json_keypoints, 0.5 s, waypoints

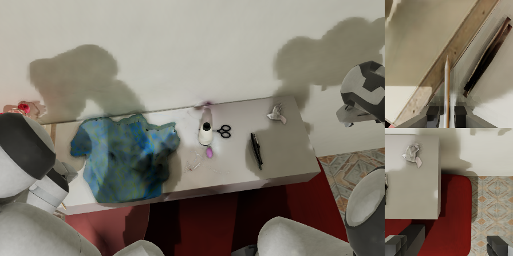R 331 -489 254, -1 0 -100, 0 -100 0, 78. L 311 467 14, 0 0 -100, 58 -82 -1, 14. Camera 27 43 947, 45 -6 -89, -14 -99 0
{"right": {"points": [332.0, -489.2, 374.1, 330.9, -440.4, 254.2, 331.3, -537.9, 254.2]}, "left": {"points": [311.4, 466.6, 133.7, 320.8, 453.1, 13.6, 301.1, 481.1, 13.8]}}

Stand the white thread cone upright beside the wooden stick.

{"right": {"points": [332.3, -489.4, 374.2, 331.0, -440.4, 254.2, 331.5, -538.4, 254.2]}, "left": {"points": [315.8, 446.9, 170.3, 336.7, 416.3, 50.2, 294.5, 477.8, 50.3]}}
